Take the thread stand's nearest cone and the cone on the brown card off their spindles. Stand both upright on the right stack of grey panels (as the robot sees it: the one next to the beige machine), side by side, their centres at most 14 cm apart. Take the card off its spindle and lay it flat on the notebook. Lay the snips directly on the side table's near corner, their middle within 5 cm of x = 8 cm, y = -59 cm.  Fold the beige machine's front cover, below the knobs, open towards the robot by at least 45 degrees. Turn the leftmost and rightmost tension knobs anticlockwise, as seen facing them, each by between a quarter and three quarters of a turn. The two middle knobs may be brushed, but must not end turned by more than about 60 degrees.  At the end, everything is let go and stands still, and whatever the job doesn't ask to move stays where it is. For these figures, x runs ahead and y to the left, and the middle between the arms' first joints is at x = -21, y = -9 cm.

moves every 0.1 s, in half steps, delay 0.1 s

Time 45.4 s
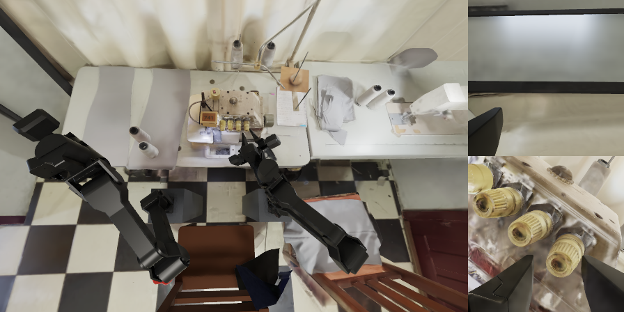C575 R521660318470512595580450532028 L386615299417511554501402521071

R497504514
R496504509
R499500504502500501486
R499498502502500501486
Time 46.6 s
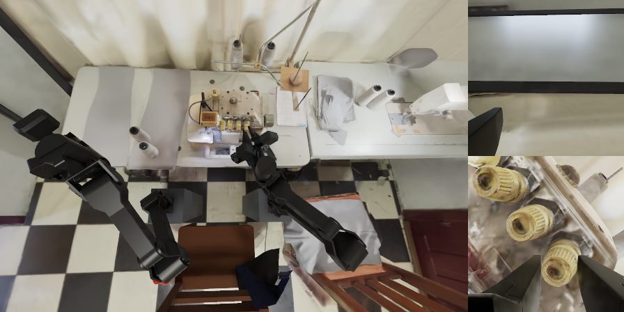C575 R522660320472511595547415524019 L386616299417511554501402521071

R501502498534490393500
R500502500534492393500
R500502500534492393500
R501500498534492393500
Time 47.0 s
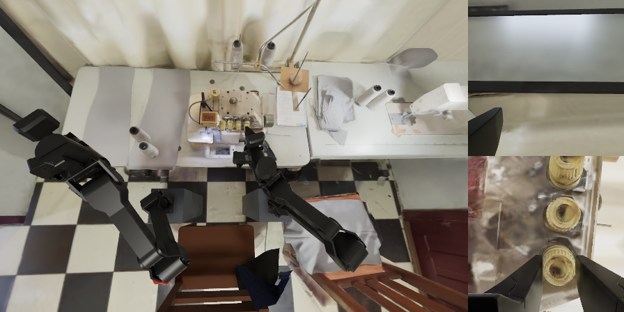C575 R521660320472511595475403504017 L386616299417511554501402521071

R501500498534492393500
R501502498534492393500
R500502500534490393500
R500500500534492393500
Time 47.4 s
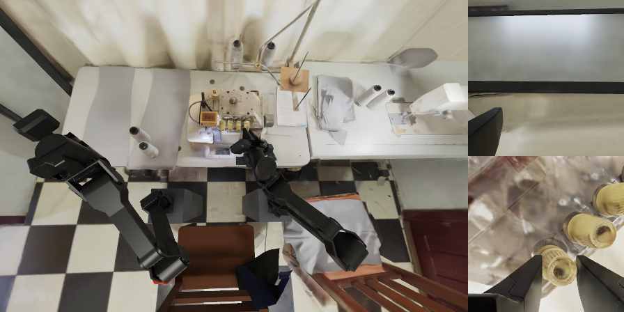C575 R522661320472511595417448482018 L386616299417511554501402521071

R500500500520494435514
R500498500508498479510
R498500499499500502505
hold
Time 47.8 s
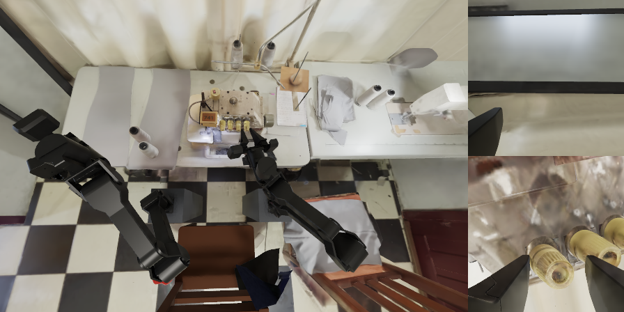C575 R521661320471511595407474474025 L386616299417511554501402521071

hold
hold
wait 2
R505498493
R505496487500498500500
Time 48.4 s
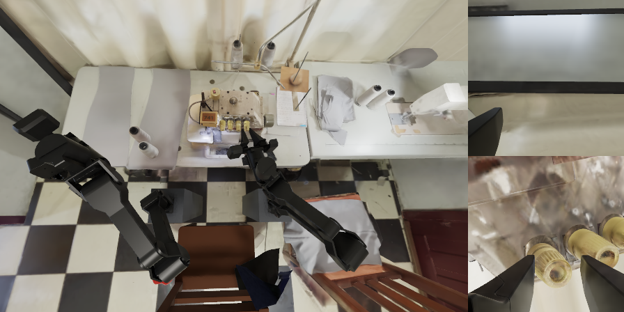C575 R521660319471510595407475474026 L386616299417511554501402521071

R506500485
R503498486500496500500
R503500486
R504500489
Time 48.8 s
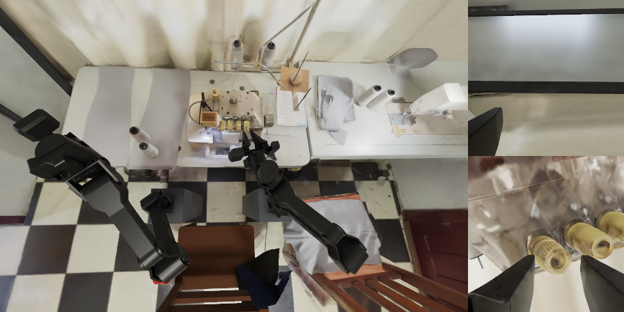C575 R522660317469511595407475473026 L386616299417511554501402521071

R502502490
R502502494486502544474
R501500496471506589474
R503502499460508611487
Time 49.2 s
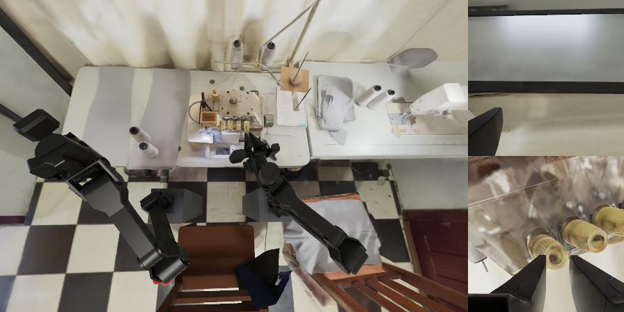C575 R523660315468510594418447478000 L386616299417511554501402521071

R500500500461508609500
R498500499461510609500
R498500499463510610500
R500500500462510612500
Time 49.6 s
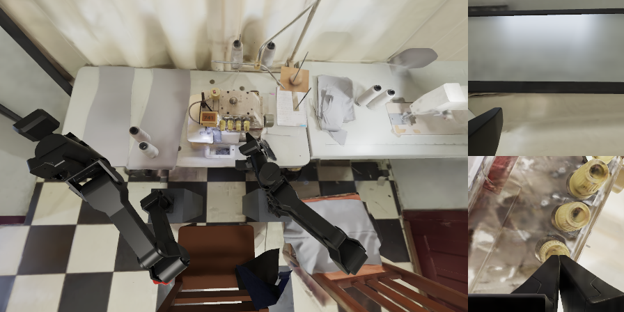C575 R522660315469511594478403504000 L386616299417511554501402521071

R502500501461510609500
R500502500461508609500
R498500499462508612500
R498500499462510612500
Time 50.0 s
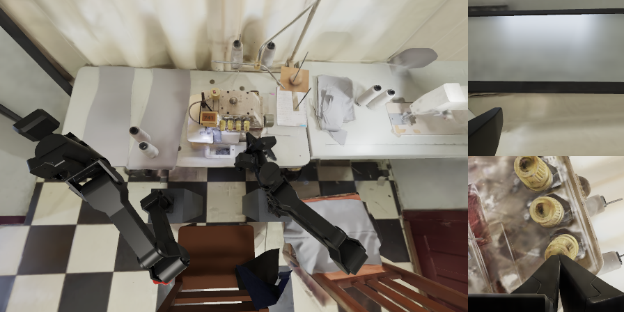C575 R523660315468511594552419527000 L386616299417511554501402521071

R500502500461510609500
R501506498473506567500
R503510499486502525500
R501510498493500502500
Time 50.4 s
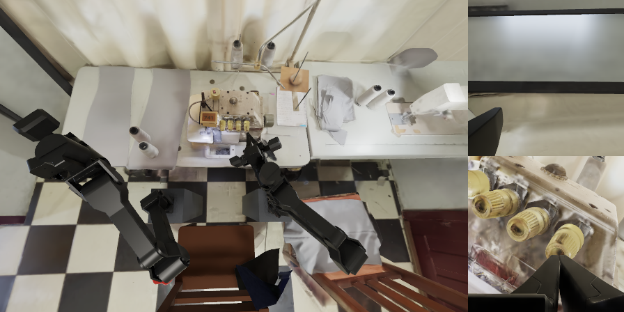C575 R523660315468513594584459534000 L386616299417511554501402521071

R501510498492500504500
R499510497492500504500
R501510498494500504500
R501512498494500504500
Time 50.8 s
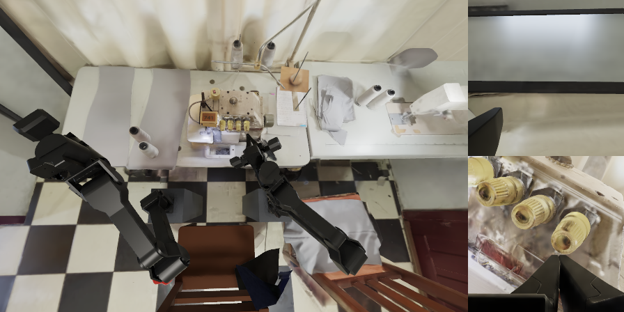C575 R523662315468516593585462536000 L386616299417511554501402521071

R501512498492500504500
R499512497492500504500
R498506499
hold
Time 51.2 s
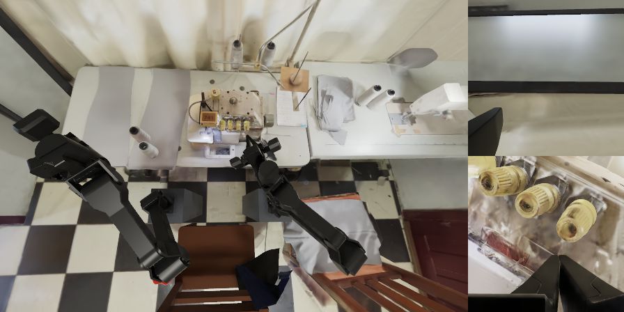C575 R523664315468519593586466537000 L386616299417511554501402521071

hold
hold
hold
R497502501497500501500
R488508508491500507500
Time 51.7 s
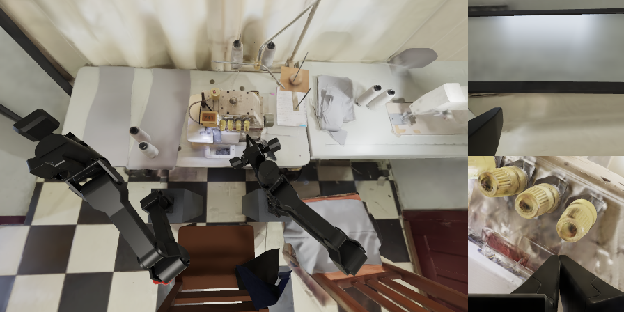C575 R523664315468520593587466537000 L386616299417511554501402521071

R481518516484502513500
R472526524477504521500
R466534528472506524500
R465538530472508524500
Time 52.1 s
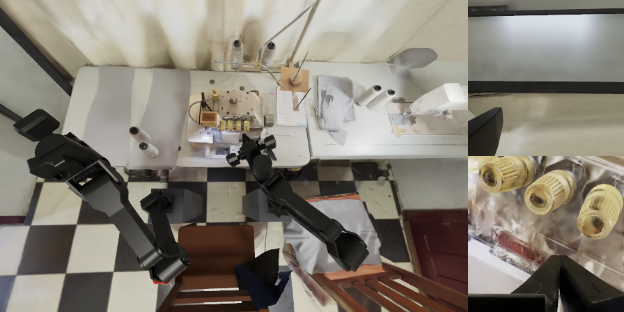C575 R518669319468529590591483538000 L386616299417511554501402521071

R469542527475510521500
R475538521480508518500
R484524513487506512500
R492510505494502504500
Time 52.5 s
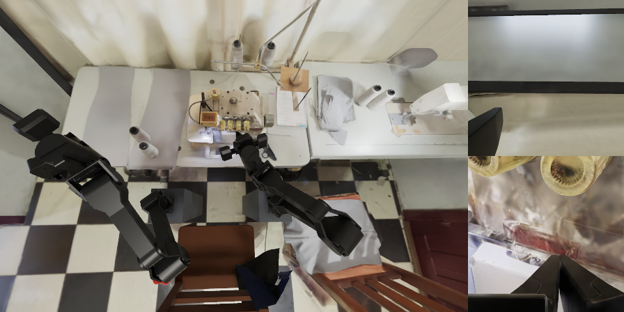C575 R513676323469537587594499534000 L386616299417511554501402521071

hold
hold
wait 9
R502512501
R500524500
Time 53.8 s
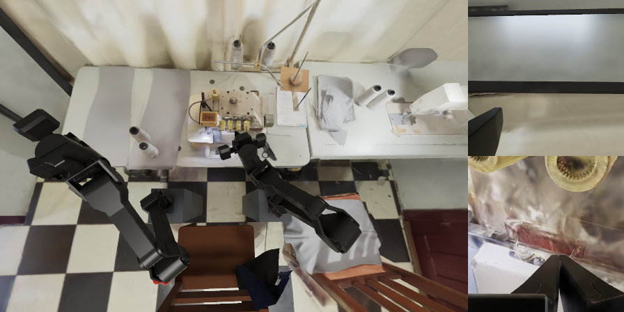C575 R513677323469538587594499534000 L386616299417511554501402521071

R500518487496498499500
R501510475491496496500
R501506468489494496500
R502508477491496495500
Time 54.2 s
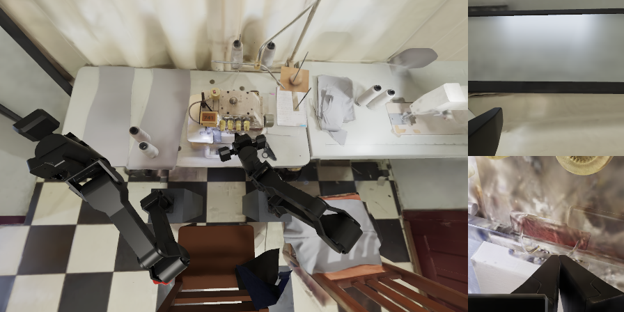C575 R512677320467539586593500536000 L386616299417511554501402521071

R502510477489496494500
R501514475484494492500
R502512473481494493500
R502510477485494494500
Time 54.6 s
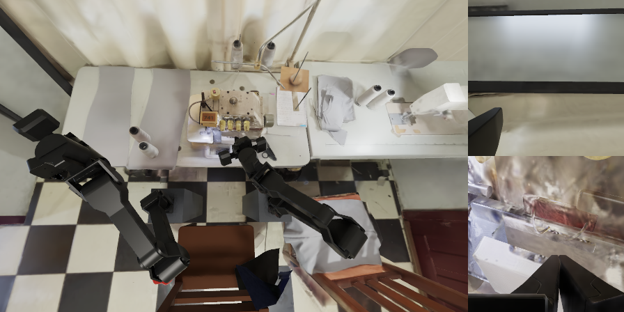C575 R512677316466547582592500538000 L386616299417511554501402521071

R501512479488496493500
R501510481489496494500
R500512483488496493500
R500512483487496495500
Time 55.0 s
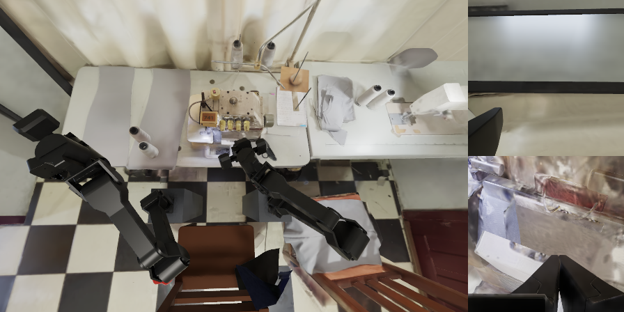C575 R512678313466554577591500541000 L386616299417511554501402521071

R501510485489496496500
R503512486491496495500
R502510490493498495500
R500494500484500492500
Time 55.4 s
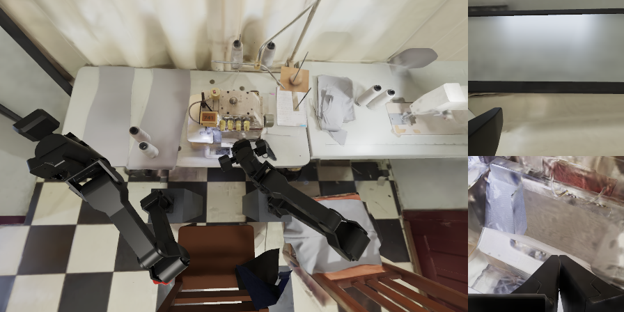C575 R512679310465559573590500543000 L386616299417511554501402521071

R500476511473502486500
R501480509480502490500
R500490504494500498500
hold
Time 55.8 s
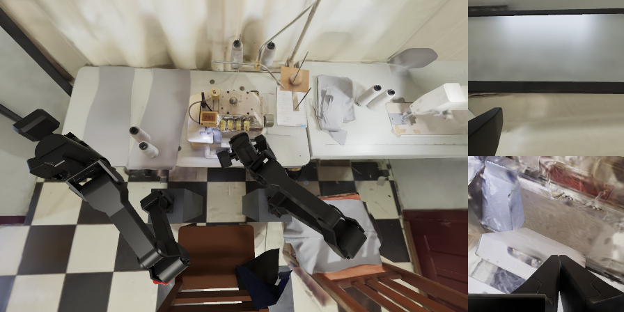C575 R512677311470570565591499542000 L386616299417511554501402521071

hold
hold
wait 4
R498502510494504498500
R500502523491506496500
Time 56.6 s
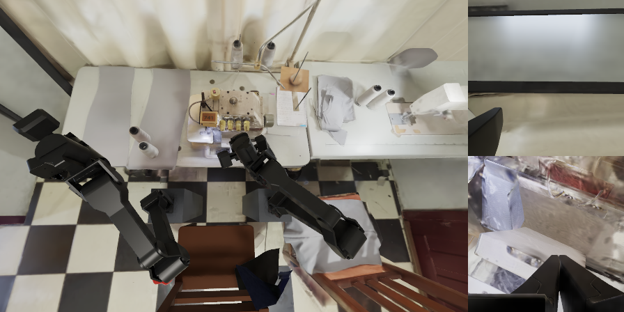C575 R512677312471571565591499542000 L386616299417511554501402521071

R500502522491506496500
R499510504493500497500
R498520489491496496500
R499524485491496496500
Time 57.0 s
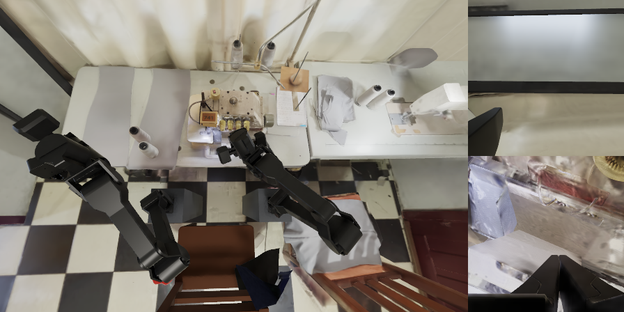C575 R512679314473575561591500540000 L386616299417511554501402521071

R500520483493496497500
R500520477491494495500
R499518474491494495500
R500514478493496497500
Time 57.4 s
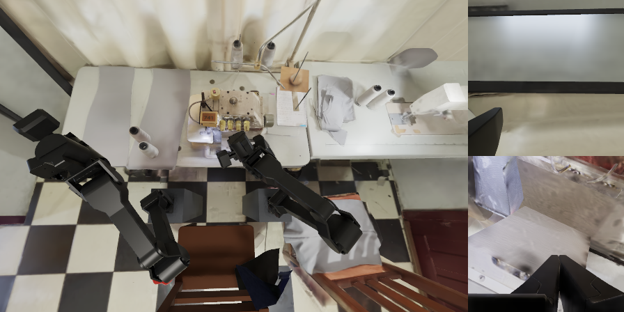C575 R512683310474579555590499544000 L386616299417511554501402521071

R500516478494496498500
R501520479493494495500
R500520478493494495500
R500518483493496497500
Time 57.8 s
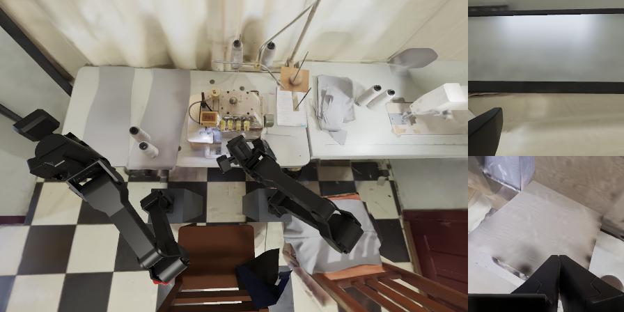C575 R512686306474582551588500547000 L386616299417511554501402521071

R522476487489498494500
R547434490484498492500
R534448494487510500540
R511482498492520510540
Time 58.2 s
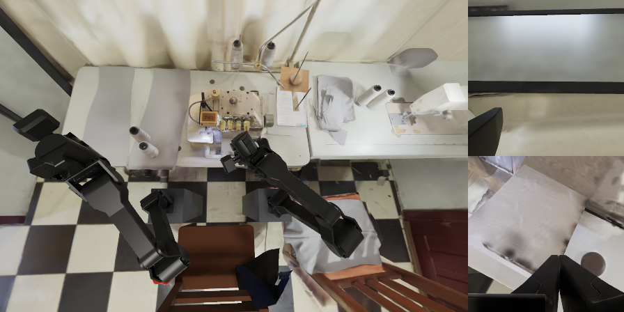C575 R518678303476587543588501547008 L386616299417511554501402521071

R498500499495516509540
R500502500497506503540
R500500500500500500529
R502500501500500500519
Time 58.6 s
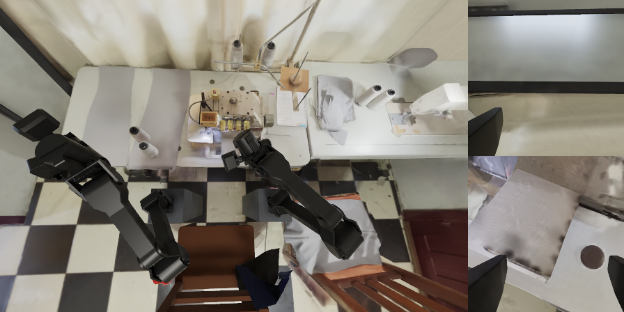C575 R518678304476587544592505539077 L386616299417511554501402521071

hold
hold
hold
hold
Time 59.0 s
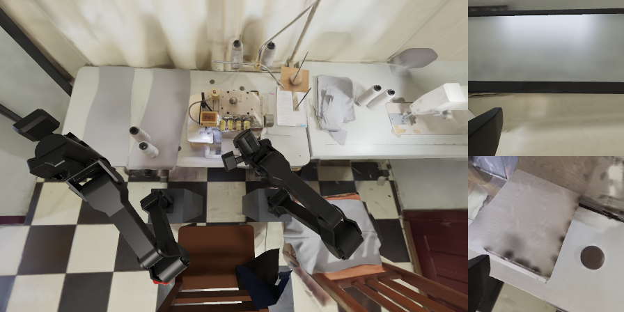C575 R518679304476587544592505539078 L386616299417511554501402521071

R507502503500502500500
R531508509499508497500
R560516516496516492500
R584524515493520491500
R601530510491524490500
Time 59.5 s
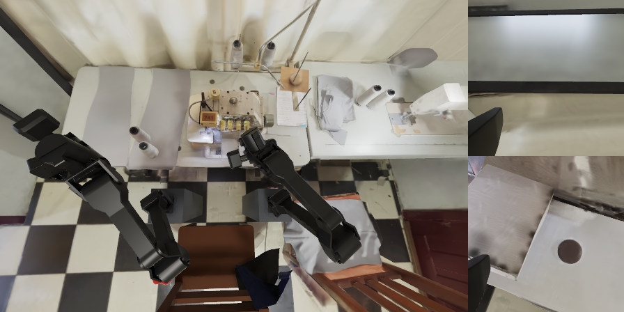C575 R528681306484589543595502530078 L386616299417511554501402521071

R604532501490526492500
R597530492489524494500
R584526487491522496500
R563520485493518497500
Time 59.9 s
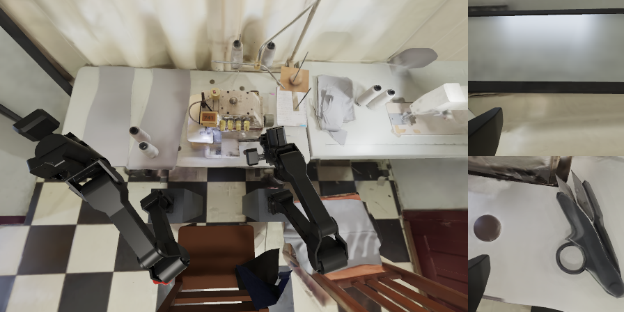C575 R548687305494592539599500514078 L386616299417511554501402521071

R537514486494510498500
R515506493
hold
hold
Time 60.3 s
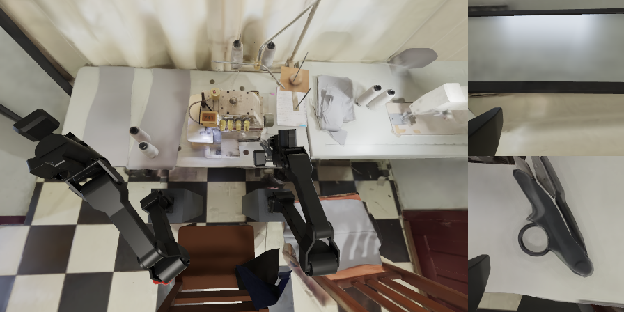C575 R552689303497593537600500509078 L386616299417511554501402521071

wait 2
R499500502502474488500
R500500500502448477500
R500500500502434471500
R500498500502434471500
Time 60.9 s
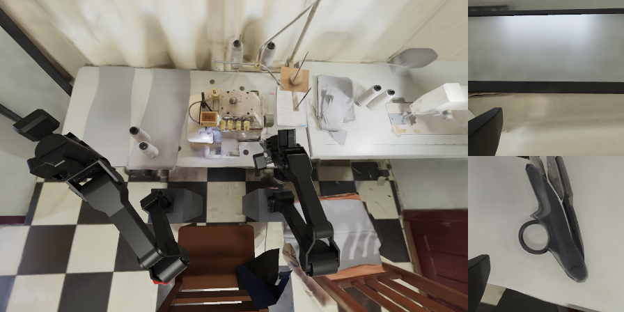C575 R552689303497593537592489537078 L386616299417511554501402521071

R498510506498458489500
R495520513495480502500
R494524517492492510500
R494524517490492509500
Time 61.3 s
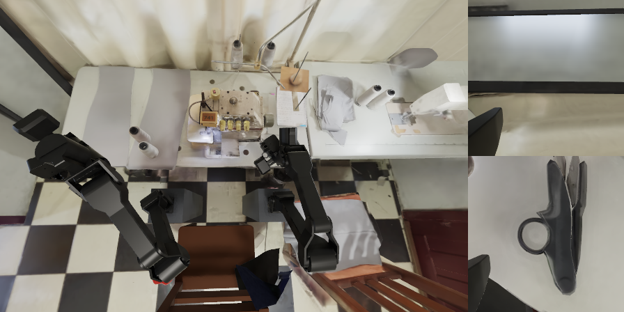C575 R551692305492594533582487556078 L386616299417511554501402521071

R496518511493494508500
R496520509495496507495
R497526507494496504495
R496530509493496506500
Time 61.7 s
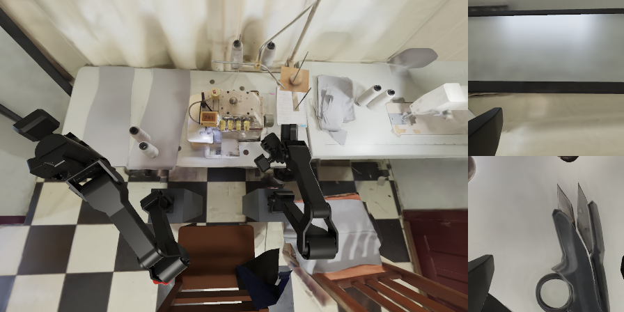C575 R551696307486595528581494559071 L386616299417511554501402521071

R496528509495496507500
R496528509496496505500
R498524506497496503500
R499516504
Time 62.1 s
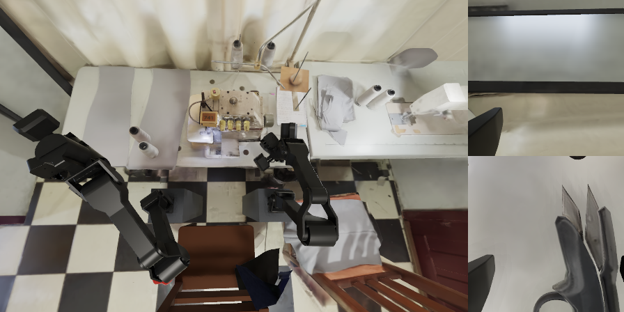C575 R550701308482595525579499561073 L386616299417511554501402521071

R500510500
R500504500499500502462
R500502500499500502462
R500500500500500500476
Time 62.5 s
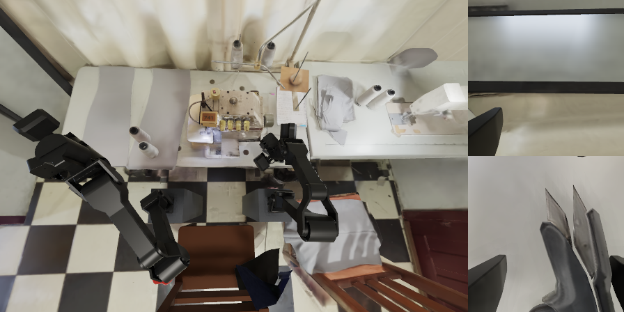C575 R550703308481595525579500561037 L386616299417511554501402521071

hold
R499500502500500500505
hold
hold
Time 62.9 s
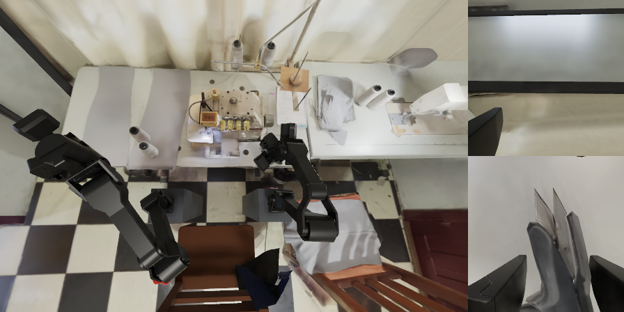C575 R550703309481595525579500561035 L386616299417511554501402521071

hold
hold
R530474494
R556450487
R571438486499500497500
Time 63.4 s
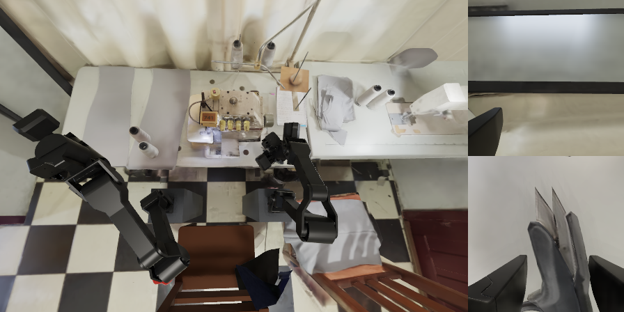C575 R556698307481595524579500561035 L386615299417511554501402521071

R570438486
R541462494
R512486496
hold
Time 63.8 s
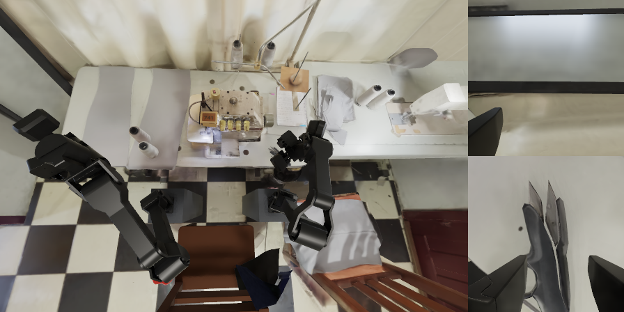C575 R564690306482595524579500561035 L386615299417511554501402521071

hold
hold
hold
R501510492494488493514
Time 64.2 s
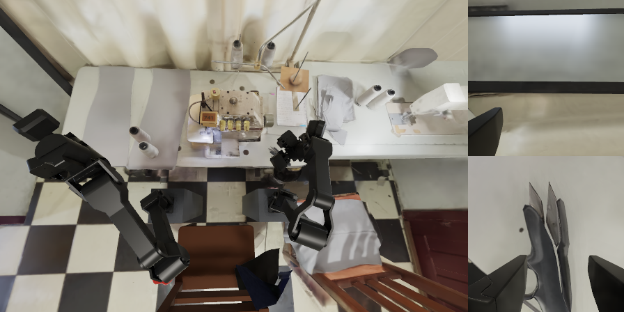C575 R564690306482595524579500561035 L386615299417511554501402521071

R499520485490478488514
R501518485491482490508
R503516486489482489512
R501520481486478486516
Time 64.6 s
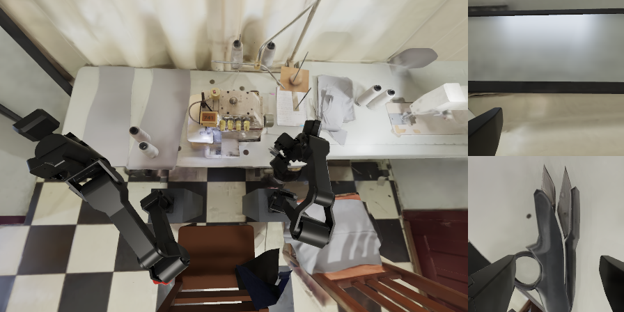C575 R564693303485598516571499570057 L386615299417511554501402521071

R501516485489482489507
R502520490494490493507
R501526496497494497510
R501530496495492496505
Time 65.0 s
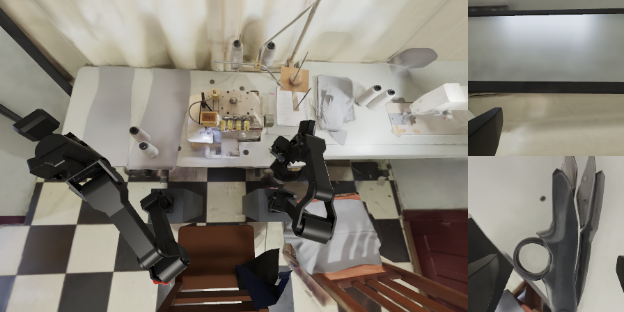C575 R564697301490599509563499578075 L386615299417511554501402521071

R500530494495492496500
R500530494495494496500
R501520496
R501510498
